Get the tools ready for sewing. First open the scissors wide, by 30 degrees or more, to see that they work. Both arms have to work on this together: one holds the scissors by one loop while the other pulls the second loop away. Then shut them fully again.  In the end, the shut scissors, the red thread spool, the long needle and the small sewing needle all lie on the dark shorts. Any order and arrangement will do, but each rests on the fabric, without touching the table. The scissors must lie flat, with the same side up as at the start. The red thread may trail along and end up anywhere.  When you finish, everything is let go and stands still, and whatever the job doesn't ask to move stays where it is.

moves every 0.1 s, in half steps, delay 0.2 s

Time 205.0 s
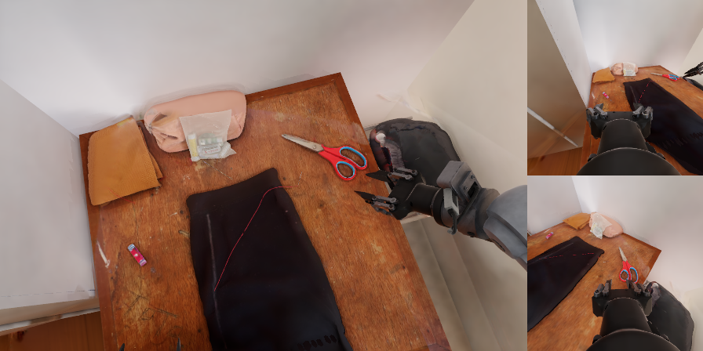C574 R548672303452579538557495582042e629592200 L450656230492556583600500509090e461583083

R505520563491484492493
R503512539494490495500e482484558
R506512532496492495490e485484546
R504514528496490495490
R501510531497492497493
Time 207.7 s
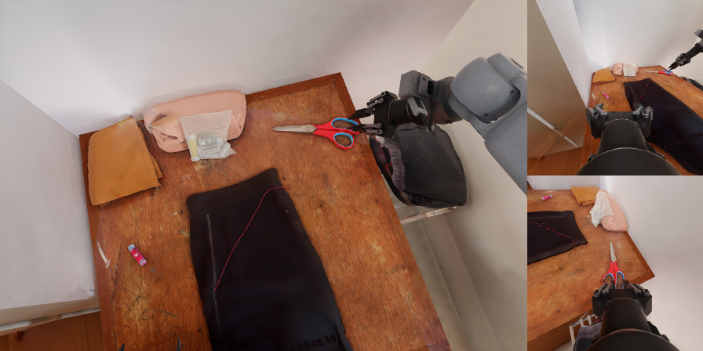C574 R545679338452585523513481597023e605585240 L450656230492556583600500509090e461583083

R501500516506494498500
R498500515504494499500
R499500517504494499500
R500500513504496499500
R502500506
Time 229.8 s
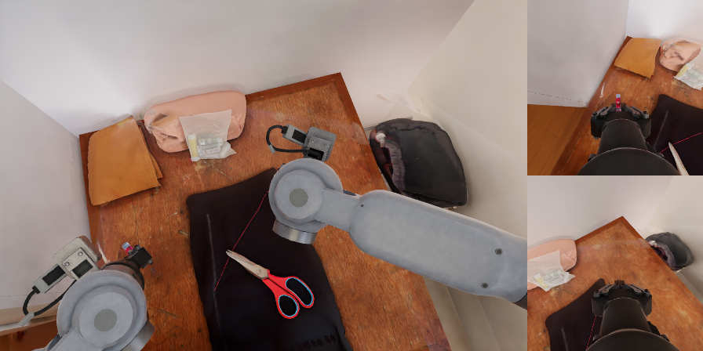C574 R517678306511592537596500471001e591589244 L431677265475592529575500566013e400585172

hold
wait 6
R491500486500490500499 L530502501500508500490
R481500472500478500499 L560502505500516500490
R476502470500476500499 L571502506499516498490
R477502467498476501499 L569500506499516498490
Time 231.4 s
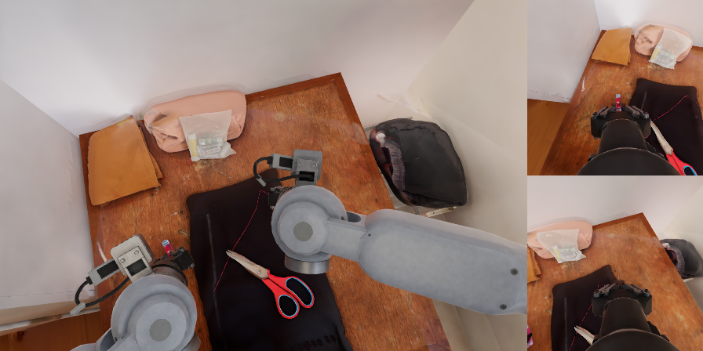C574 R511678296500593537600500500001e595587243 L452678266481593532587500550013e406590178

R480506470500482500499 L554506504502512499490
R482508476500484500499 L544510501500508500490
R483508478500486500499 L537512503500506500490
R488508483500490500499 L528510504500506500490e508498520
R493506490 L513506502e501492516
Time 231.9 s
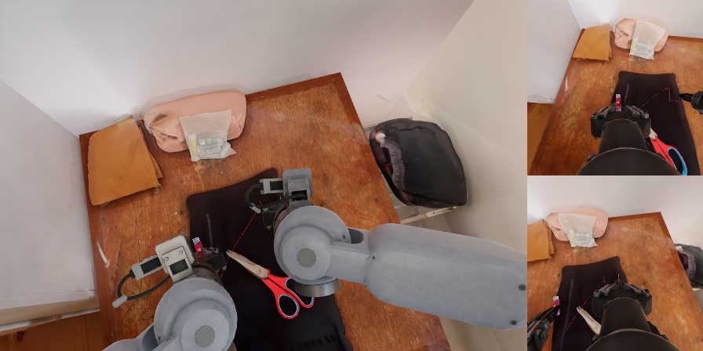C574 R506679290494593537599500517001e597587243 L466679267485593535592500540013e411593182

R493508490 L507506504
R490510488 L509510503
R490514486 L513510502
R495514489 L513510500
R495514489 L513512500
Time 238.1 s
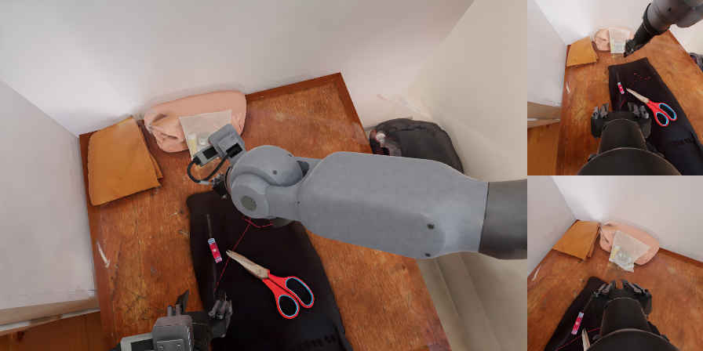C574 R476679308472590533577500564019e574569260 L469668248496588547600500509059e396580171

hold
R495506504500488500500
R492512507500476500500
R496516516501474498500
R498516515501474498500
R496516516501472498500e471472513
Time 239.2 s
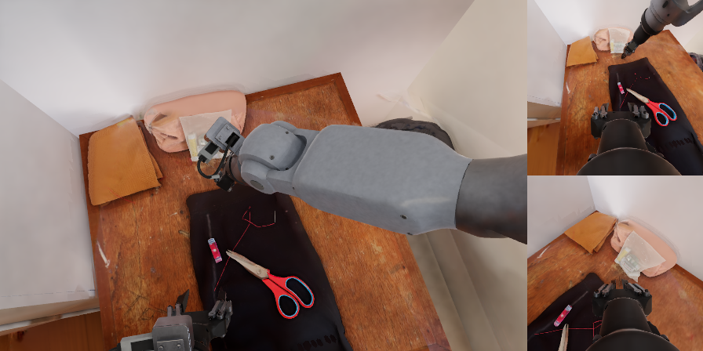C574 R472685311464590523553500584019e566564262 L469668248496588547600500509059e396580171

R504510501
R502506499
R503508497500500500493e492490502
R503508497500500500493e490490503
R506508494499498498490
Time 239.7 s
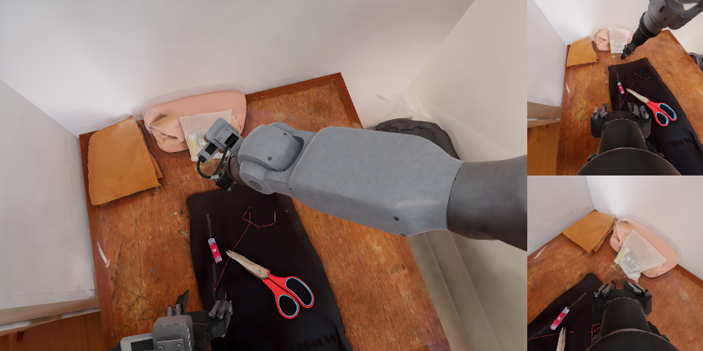C574 R472686312463590524554500584017e565564262 L469668248496588547600500509059e396580171

R506508492498498499494
R504508493498498499489
R505508494499500498493
R502506493
R502506493
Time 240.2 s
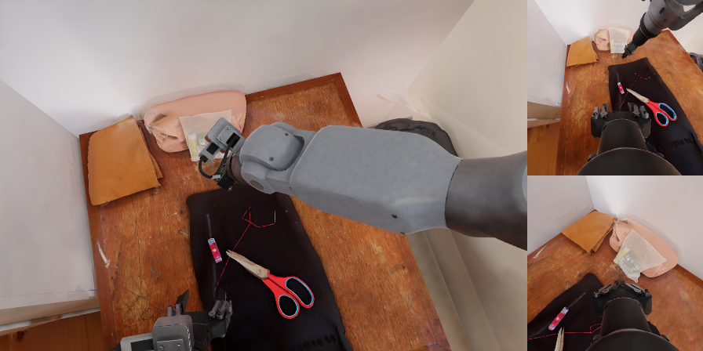C574 R472686312463590524553500585001e564563262 L469668248496588547600500509059e396580171

R502494493
R502480493
R501454498
R499430504
R495450506
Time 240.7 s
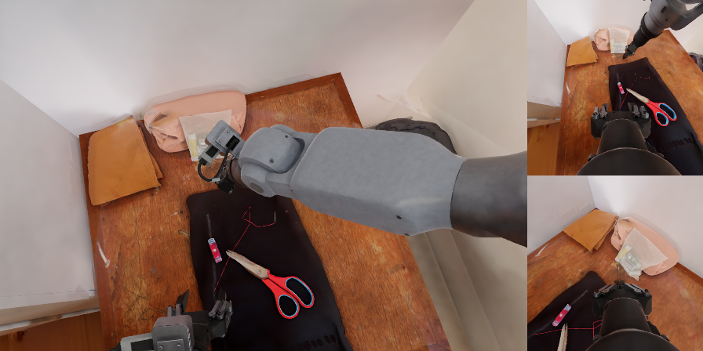C574 R474683310465591523553500585001e566561263 L469668248496588547600500509059e396580171

R495480504
R498496501
R499496502
R499496502
R499496502
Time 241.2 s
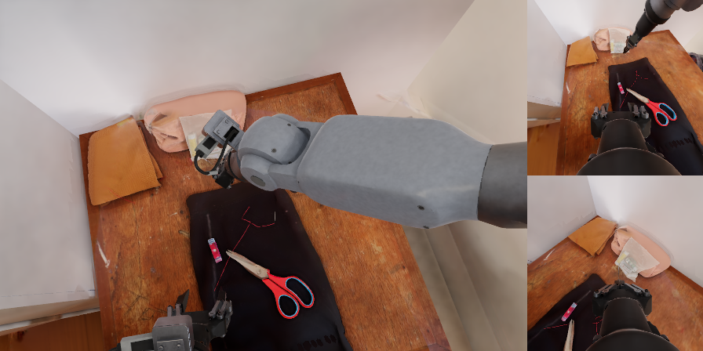C574 R473677310464590523553500585001e569557264 L469668248496588547600500509059e396580171

R499496502
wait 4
R504502472500494500500
R507504441500488500500
R510508422500484500500
R504504446498490501499
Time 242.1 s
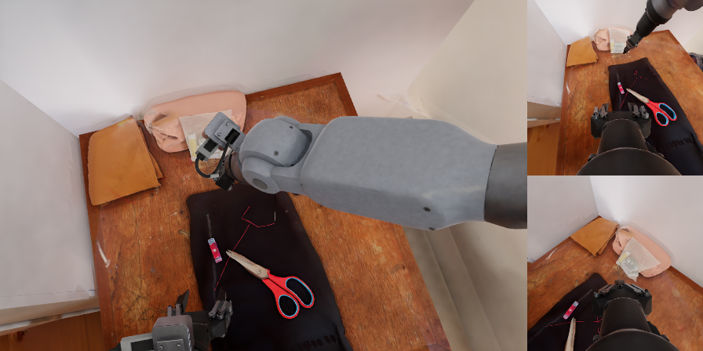C574 R474677306463590522550499586001e570557264 L469668248496588547600500509059e396580171

R505508455498492499499
R506510456500492500500e503488503
R507512454500492500499e501488504
R510510464501492498499
R504506474
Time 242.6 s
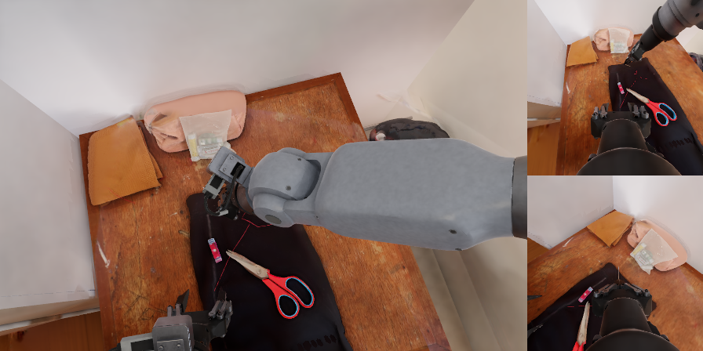C574 R475679293461590518543500590001e574555265 L469668248496588547600500509059e396580171

R502510480
R504514484
R505516484
R504516484
R502514487
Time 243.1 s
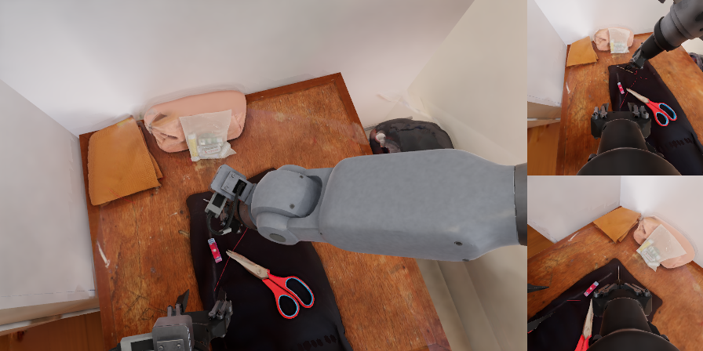C574 R476681288461590518541499591001e574555265 L469668248496588547600500509059e396580171

R504514484e494500500
R503510489e492496502
R502506493500498500515
R500502500500498500515
R500502500500498500512
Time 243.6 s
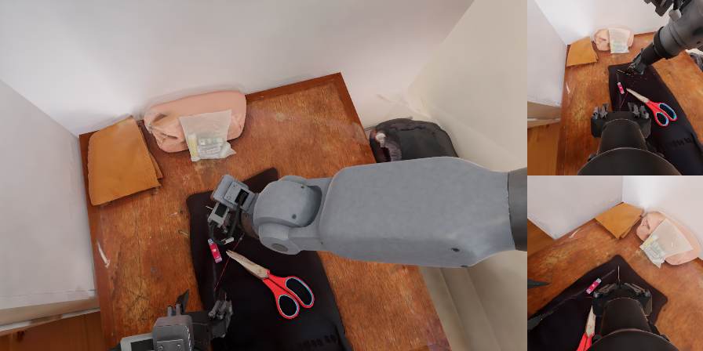C574 R476683286461590518541500591003e574556264 L469668248496588547600500509059e396580171

hold
hold
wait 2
R513462494
R528422489
R550416487500516500523
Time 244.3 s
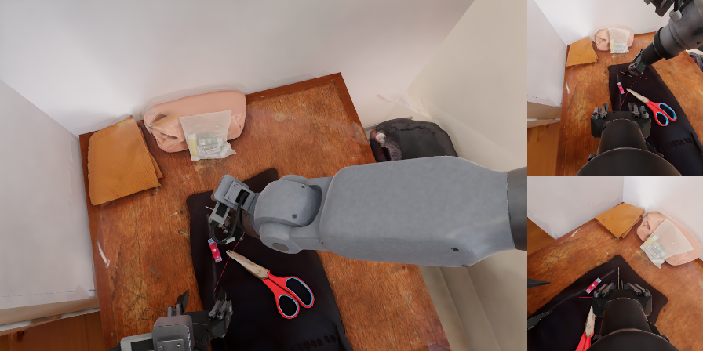C574 R477681286461590518541500591015e577554264 L469668248496588547600500509059e396580171

R564432478499530502523
R574444467497532503537
R575442471498532501525
R538464480498518501515
R504486486
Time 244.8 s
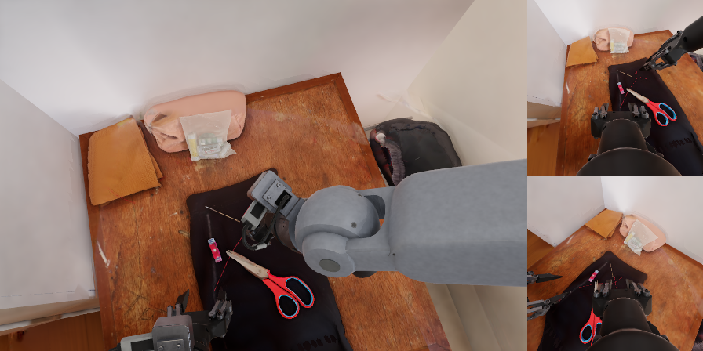C574 R496664283467591527562499578056e593546263 L469668248496588547600500509059e396580171

R497496497
hold
hold
hold
hold
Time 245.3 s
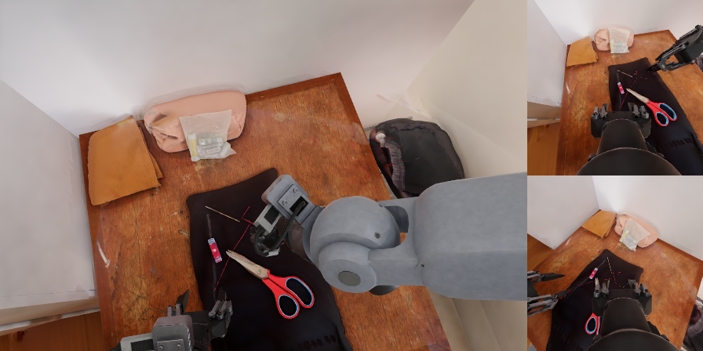C574 R496662282467591527563500578059e597545262 L469668248496588547600500509059e396580171

hold
hold
hold
hold
hold
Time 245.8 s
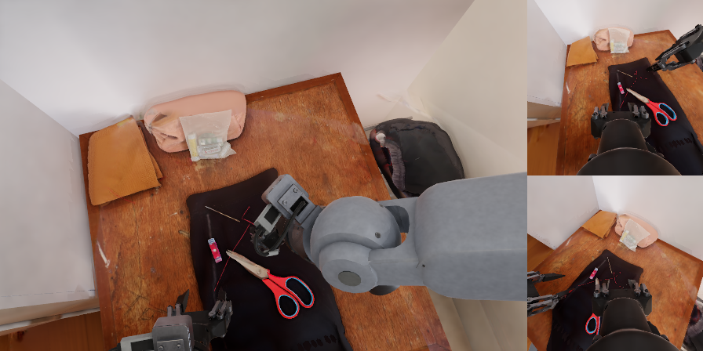C574 R496662281467590527563500578059e597545262 L469668248496588547600500509059e396580171

hold
hold
hold
hold
hold
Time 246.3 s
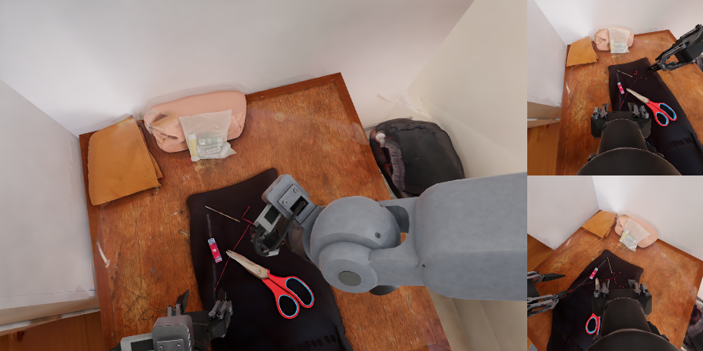C574 R496662281467590527563500578059e597545262 L469668248496588547600500509059e396580171

done
